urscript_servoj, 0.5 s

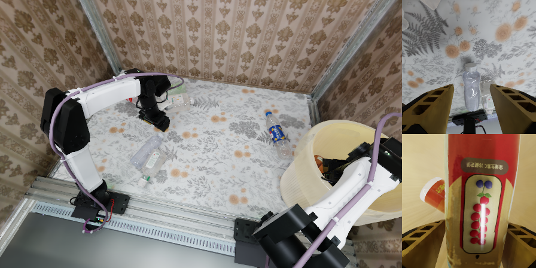R joints -47 67 65 -74 -2 46, 160 -456 182, 18 -16 -97, -98 -1 -18, 75. L joints -27 105 87 -71 0 -2, 314 170 111, -1 0 -100, -36 -93 1, 61. Camera -92 -100 751, 53 10 -84, 19 -98 0
servoj([-0.8203, 1.1607, 1.1347, -1.2951, -0.0326, 0.7969]) # right
rq_move(52) # right
servoj([-0.4627, 1.8406, 1.5205, -1.2453, 0.0055, -0.0285]) # left
rq_move(89) # left

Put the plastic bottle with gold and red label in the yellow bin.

servoj([-0.8139, 1.1510, 1.1807, -1.3015, -0.0371, 0.8001]) # right
rq_move(49) # right
servoj([-0.4627, 1.8406, 1.5205, -1.2420, 0.0055, -0.0285]) # left
